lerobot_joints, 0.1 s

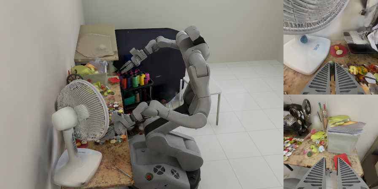R joints -122 -34 52 -137 48 -47 17, 283 -427 133, 81 15 -57, 18 -98 0, 35. L joints 78 34 -1 -123 -55 52 32, 466 305 67, 82 4 -57, 4 -100 -1, 12. Base. Camera 366 1552 1238, -10 -82 -56, -99 12 0
{"right_j1.pos": -121.8, "right_j2.pos": -33.7, "right_j3.pos": 51.6, "right_j4.pos": -137.3, "right_j5.pos": 48.4, "right_j6.pos": -47.1, "right_j7.pos": 17.5, "right_grip.pos": 29, "left_j1.pos": 77.9, "left_j2.pos": 34.1, "left_j3.pos": -1.0, "left_j4.pos": -123.5, "left_j5.pos": -55.0, "left_j6.pos": 51.6, "left_j7.pos": 32.5, "left_grip.pos": 10, "forward.pos": 0.0, "left.pos": 0.0, "turn_left.pos": 0.0}

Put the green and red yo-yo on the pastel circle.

{"right_j1.pos": -121.8, "right_j2.pos": -33.7, "right_j3.pos": 51.6, "right_j4.pos": -137.3, "right_j5.pos": 48.4, "right_j6.pos": -47.1, "right_j7.pos": 17.5, "right_grip.pos": 30, "left_j1.pos": 77.5, "left_j2.pos": 34.5, "left_j3.pos": 2.4, "left_j4.pos": -125.9, "left_j5.pos": -55.2, "left_j6.pos": 52.7, "left_j7.pos": 31.4, "left_grip.pos": 5, "forward.pos": 0.0, "left.pos": 0.0, "turn_left.pos": 0.0}
